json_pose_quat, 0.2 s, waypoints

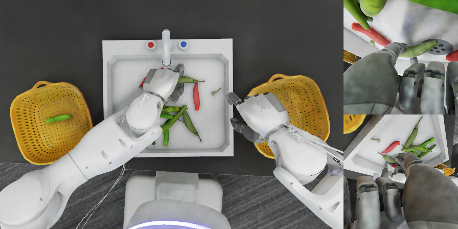R 433 -158 165, 5 20 -98, -99 -14 -8, 36, tips -48 -72 198, -45 -114 196, -24 -75 101, -4 -76 95, 16 -83 86. L 528 -25 25, 15 -38 -91, 99 13 11, 17, tips -42 80 196, -42 105 195, -21 73 101, -1 75 98, 17 80 87. Camera 435 -1 856, -2 1 -100, 1 -100 -1
{"right": {"position": [0.433, -0.158, 0.165], "rotation": [0.094, -0.754, 0.648, 0.045], "gripper": 0.036, "thumb": [-0.048, -0.072, 0.198], "index": [-0.045, -0.114, 0.196], "middle": [-0.024, -0.075, 0.101], "ring": [-0.004, -0.076, 0.095], "little": [0.016, -0.083, 0.086]}, "left": {"position": [0.528, -0.025, 0.025], "rotation": [0.187, 0.654, 0.727, -0.090], "gripper": 0.017, "thumb": [-0.042, 0.080, 0.196], "index": [-0.042, 0.105, 0.195], "middle": [-0.021, 0.073, 0.101], "ring": [-0.001, 0.075, 0.098], "little": [0.017, 0.080, 0.087]}}

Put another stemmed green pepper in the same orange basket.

{"right": {"gripper": 0.038}, "left": {"position": [0.524, -0.012, 0.051], "rotation": [0.167, 0.663, 0.725, -0.088], "gripper": 0.018}}
